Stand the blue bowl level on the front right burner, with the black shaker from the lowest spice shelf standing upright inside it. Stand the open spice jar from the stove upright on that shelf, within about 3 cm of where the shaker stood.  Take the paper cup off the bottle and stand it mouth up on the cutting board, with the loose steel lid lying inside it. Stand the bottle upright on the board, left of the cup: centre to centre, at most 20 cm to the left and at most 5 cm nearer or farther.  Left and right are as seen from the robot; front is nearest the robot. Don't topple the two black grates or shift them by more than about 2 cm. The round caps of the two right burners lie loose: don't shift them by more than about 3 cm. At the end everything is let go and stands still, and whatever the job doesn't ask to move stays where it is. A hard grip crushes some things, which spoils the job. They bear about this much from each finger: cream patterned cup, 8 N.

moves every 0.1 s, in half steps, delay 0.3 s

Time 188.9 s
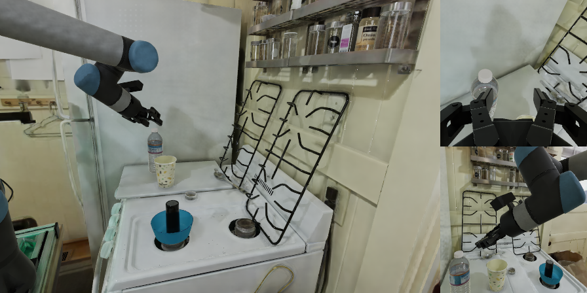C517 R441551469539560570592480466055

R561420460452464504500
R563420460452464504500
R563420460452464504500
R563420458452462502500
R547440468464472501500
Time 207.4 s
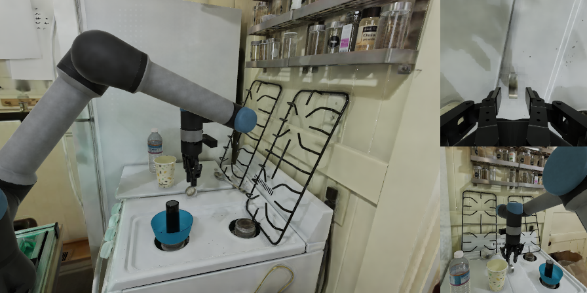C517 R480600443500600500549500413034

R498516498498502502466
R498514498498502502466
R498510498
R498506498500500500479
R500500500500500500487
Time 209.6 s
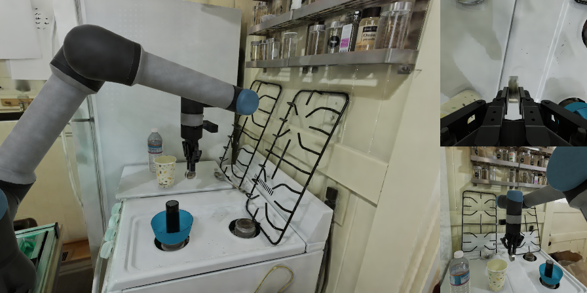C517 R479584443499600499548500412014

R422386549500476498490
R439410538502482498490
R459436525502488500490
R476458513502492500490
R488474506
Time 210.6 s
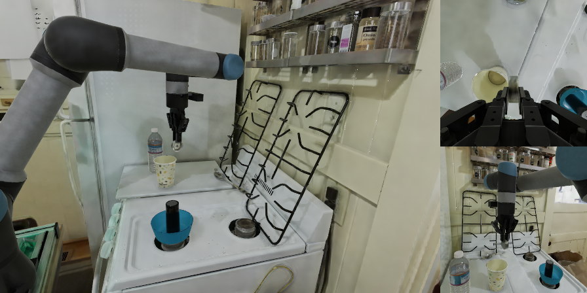C517 R465561452499600499560500420014

hold
hold
hold
hold
R476518513500494500490
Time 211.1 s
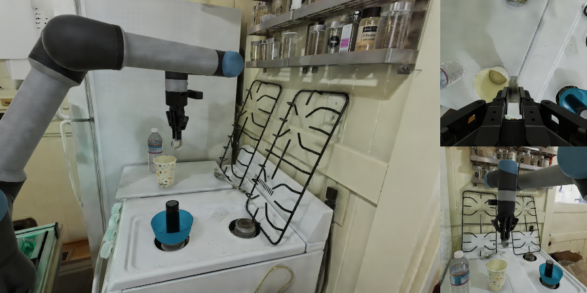C517 R465560452499600500560500420014

R427546537500480500490
R402562546500474500490
R411554539500476500490
R435538528500482500490
R463522515500490500490
R480512507
R490506502
R496504500
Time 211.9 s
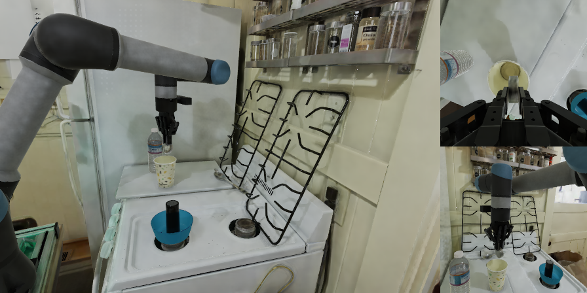C517 R454566457500600500568500427014

hold
hold
hold
hold
hold
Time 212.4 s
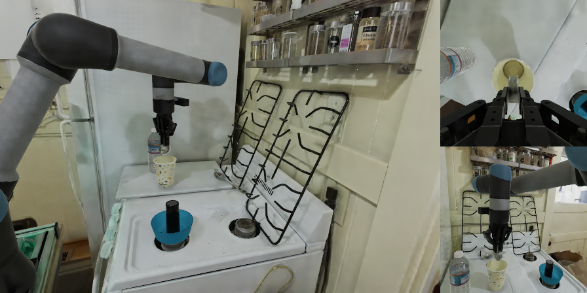C517 R452568458500600500569500428014

R500510500
R498522500
R498534500
R496542502
R498548502
R498550502
R498554500
R498554500
R498556500
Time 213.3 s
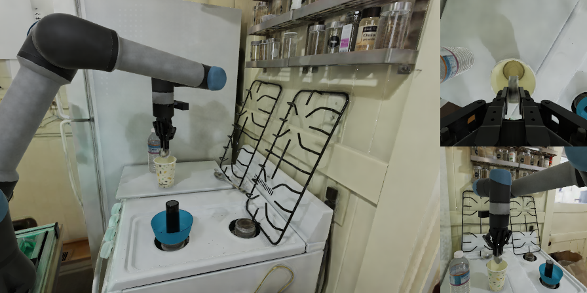C517 R452572458500600500569500428014

R498556500
R500556500
R500556500
R500556500
R500556500
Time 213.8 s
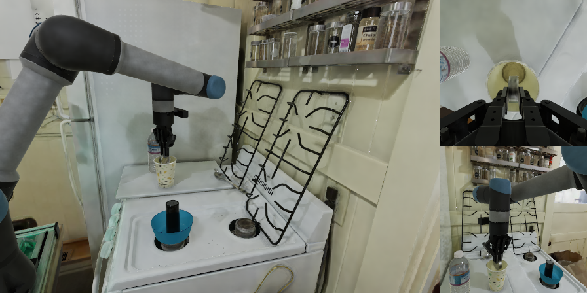C517 R452579458500600501569500428014

R500552500
R500550500
R500544500
R500538500
R500528500498500500514
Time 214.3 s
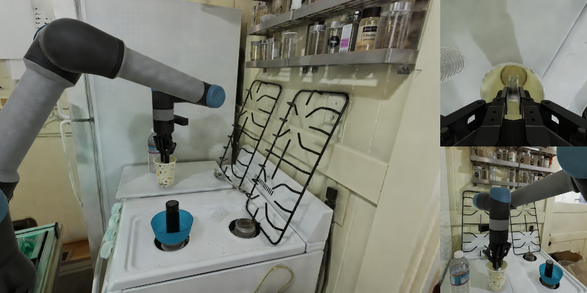C517 R452586458500600501569500428014

R498520500498500500506
R498514500498500500506
R498510500498500500506
R500508500
R500508500
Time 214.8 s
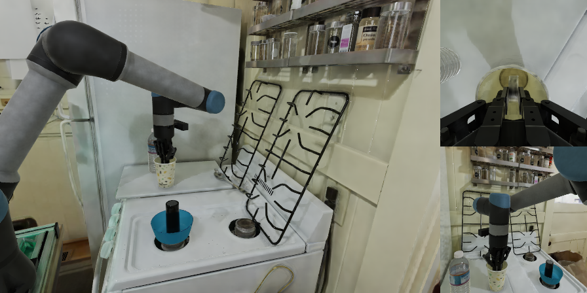C517 R452590458500600500569500428016

R500506500
R500504500
hold
hold
hold
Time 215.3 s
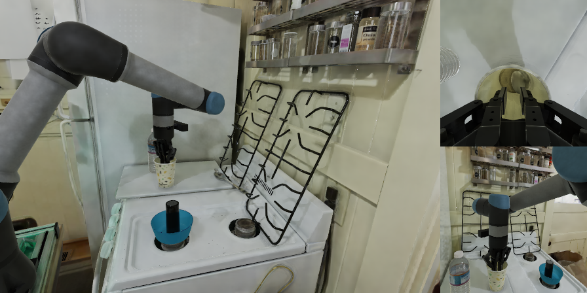C517 R452591458500600500569500428020

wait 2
R500482500
R500468500
R500430500
R500398500
R500364500
R500342500
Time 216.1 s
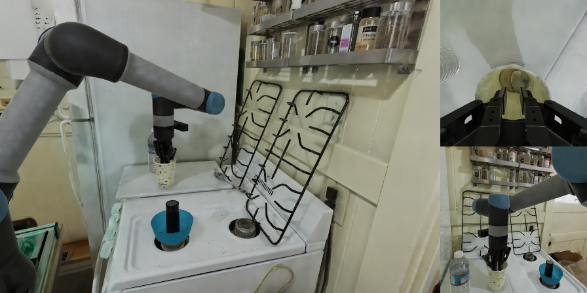C517 R452591458500600499569500428020

R500332500
R498330498
R498368498502500500540
R498408498502500500540
R498446498502500500540
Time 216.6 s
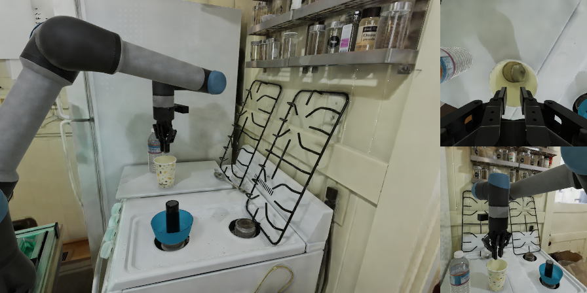C517 R452572458500600499569500428020

R498470498500500500540
R500484498500500500540
R500488498500500500537
R500492498500500500525
R500496498502500500525
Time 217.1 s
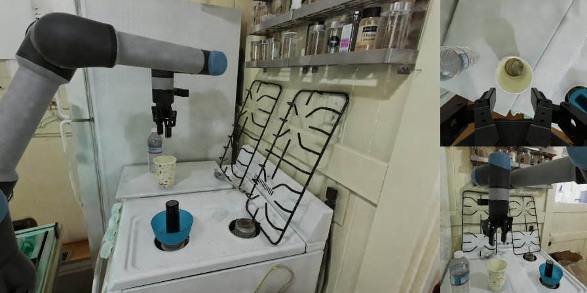C517 R452559458500600499569500428054

R500498498500500500514
hold
hold
hold
hold
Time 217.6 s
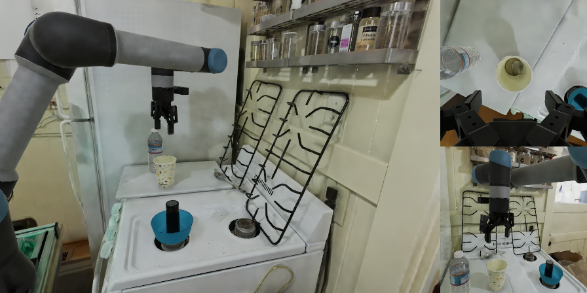C517 R452557458500600500569500428085

hold
hold
hold
hold
hold
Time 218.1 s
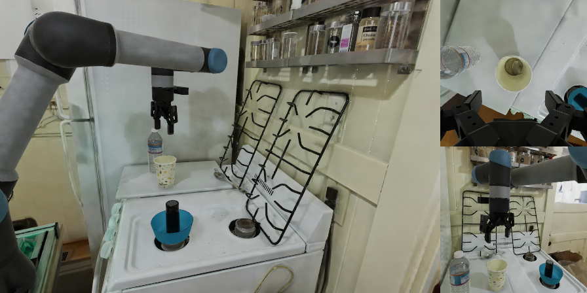C517 R452557458500600500569500428085

hold
hold
hold
hold
hold
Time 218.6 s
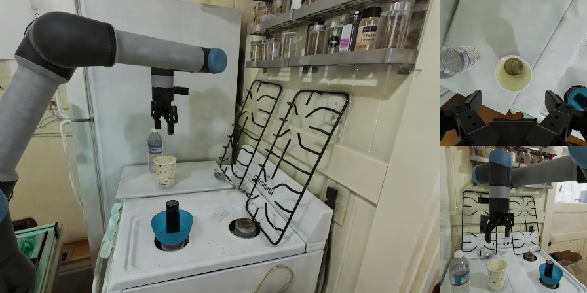C517 R452558458500600499569500428085

hold
hold
hold
hold
hold
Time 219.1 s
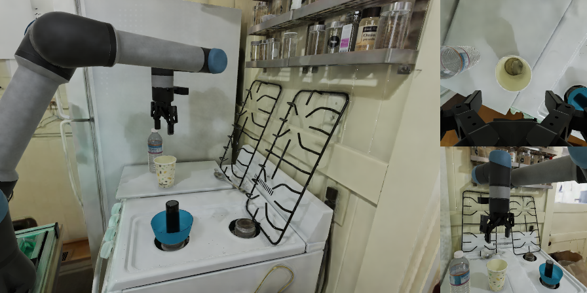C517 R452558458499600499569500428085

done
